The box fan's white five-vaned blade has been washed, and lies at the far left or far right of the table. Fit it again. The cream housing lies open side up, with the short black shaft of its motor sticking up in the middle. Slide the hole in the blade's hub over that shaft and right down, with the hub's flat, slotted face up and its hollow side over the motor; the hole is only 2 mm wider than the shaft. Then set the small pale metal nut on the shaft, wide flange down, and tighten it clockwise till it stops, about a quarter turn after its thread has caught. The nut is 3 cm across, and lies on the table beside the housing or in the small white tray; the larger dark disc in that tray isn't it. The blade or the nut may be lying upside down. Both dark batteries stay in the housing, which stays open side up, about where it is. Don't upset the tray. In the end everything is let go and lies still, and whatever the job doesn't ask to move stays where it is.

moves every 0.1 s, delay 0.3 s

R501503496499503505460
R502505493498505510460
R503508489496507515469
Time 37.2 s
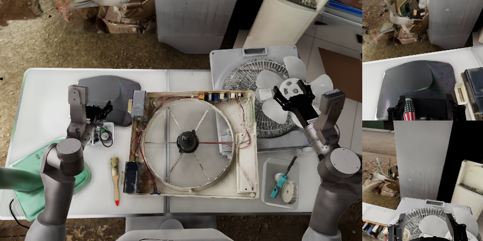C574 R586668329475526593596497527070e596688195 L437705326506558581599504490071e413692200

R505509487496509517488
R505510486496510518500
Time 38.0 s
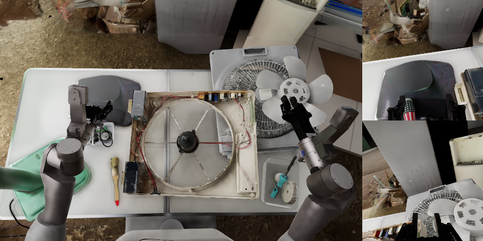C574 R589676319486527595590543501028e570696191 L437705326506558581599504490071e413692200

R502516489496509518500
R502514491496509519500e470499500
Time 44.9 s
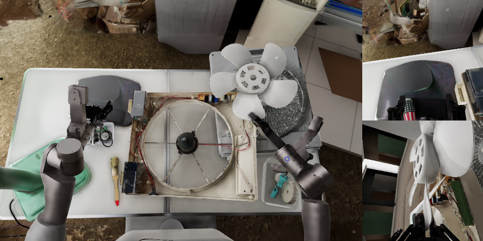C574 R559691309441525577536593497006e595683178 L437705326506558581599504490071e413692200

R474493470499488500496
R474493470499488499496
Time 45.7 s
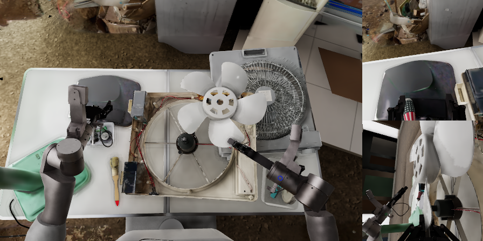C574 R542689287423531555538592502006e602673171 L437705326506558581599504490071e413692200

R477500474499491500496e515483499
R480502478499492501496e516482501
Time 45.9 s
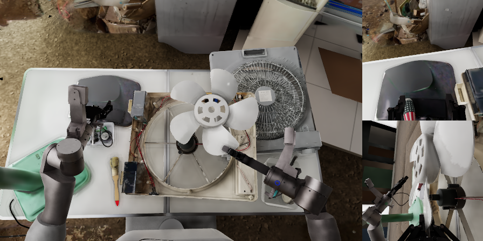C574 R536689280418533547539592503006e604670170 L437705326506558581599504490071e413692200

R484506482499493500496
R486505486500495501496
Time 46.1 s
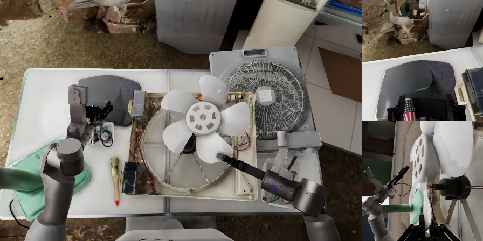C574 R533689277416534543539592505006e606667170 L437705326506558581599504490071e413692200

R488503489500496502496
R490503490500497502496e508491502
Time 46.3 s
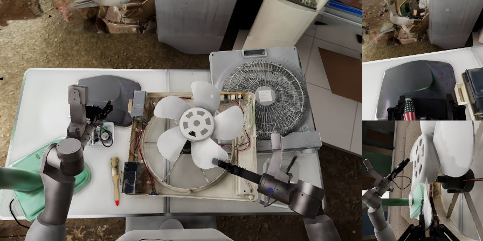C574 R530691273415535539540591505006e608665170 L437705326506558581599504490071e413692200

R492503492e510490502
R493504492499498500496
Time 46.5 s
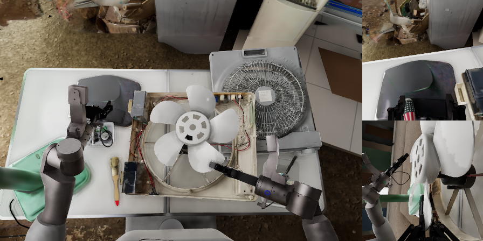C574 R528693271414535537540591506006e609664170 L437705326506558581599504490071e413692200

R493501494
R493499495500498501496
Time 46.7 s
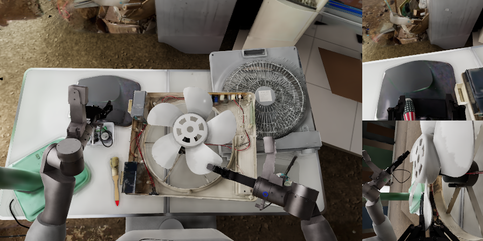C574 R527694270414535536540592507006e610663170 L437705326506558581599504490071e413692200

R493499494501497502496
R493500494501497502496
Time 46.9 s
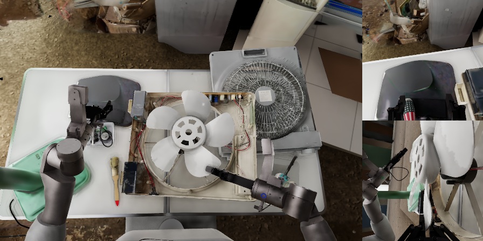C574 R527695269414536535540591506006e611662171 L437705326506558581599504490071e413692200

R495499496
R496496498e504497502
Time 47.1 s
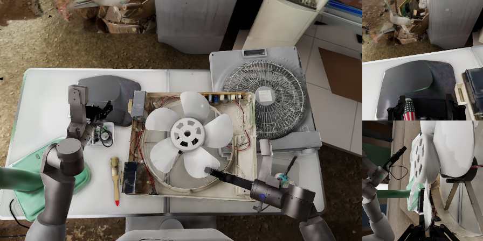C574 R526696268413535534540591507006e611662171 L437705326506558581599504490071e413692200

R497495499e504497502
R496496499
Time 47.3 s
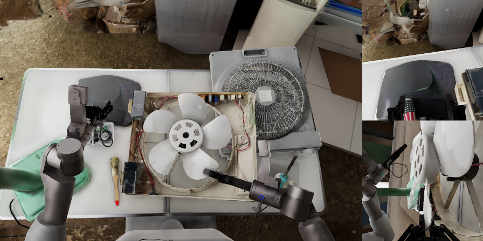C574 R525697267413536533540591507006e612662171 L437705326506558581599504490071e413692200

R496496499
R497495499
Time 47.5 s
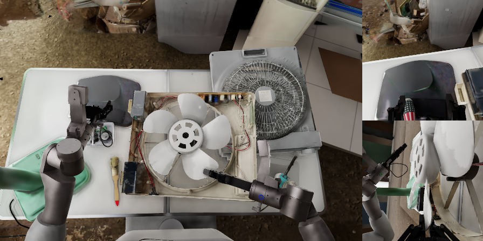C574 R525697267413536533540591507006e612661171 L437705326506558581599504490071e413692200

R498496500
R499497500
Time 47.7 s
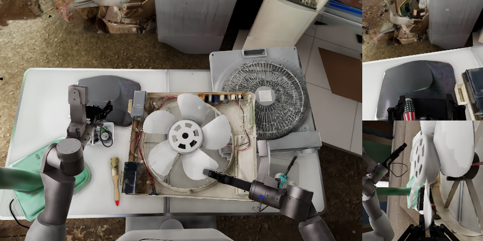C574 R525696267412535533539592507006e612661171 L437705326506558581599504490071e413692200

hold
hold
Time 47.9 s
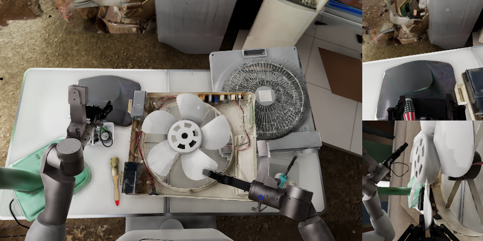C574 R525696267412535533539592508006e612661171 L437705326506558581599504490071e413692200

hold
hold
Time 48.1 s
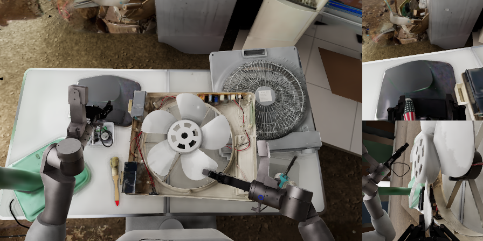C574 R524696267412534533539592508006e612661171 L437705326506558581599504490071e413692200

R499503498502500498496
R498507496504500496496
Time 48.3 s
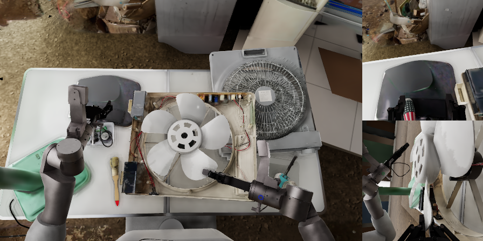C574 R524696267412535533539592509006e612661171 L437705326506558581599504490071e413692200

R498508497
R499508499
R501508501
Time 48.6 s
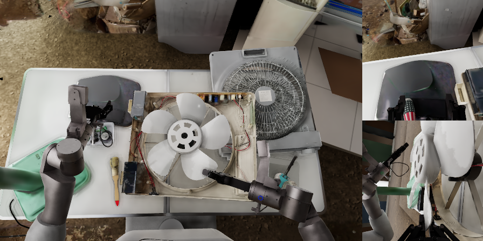C574 R524697266413536534542590512006e612661171 L437705326506558581599504490071e413692200

R502508501
R502506501
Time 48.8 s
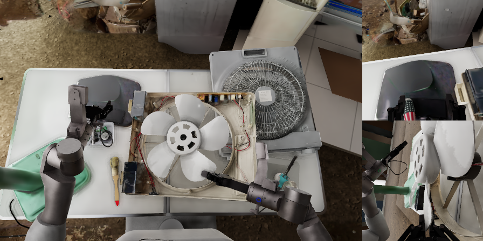C574 R524699266413536533542590512006e612661171 L437705326506558581599504490071e413692200

R501505501
R501504501499501500496
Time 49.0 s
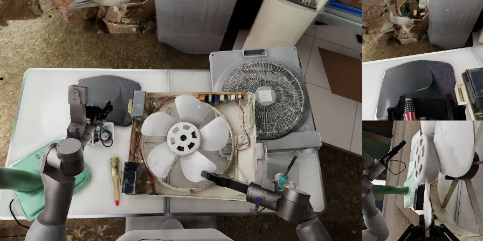C574 R524700266413536533542590512006e612661171 L437705326506558581599504490071e413692200

R501503502498501499496
R501503502
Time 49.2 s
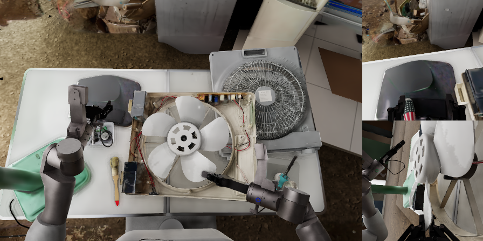C574 R524700266413536533542590512006e612661171 L437705326506558581599504490071e413692200

R501504501
R500504500
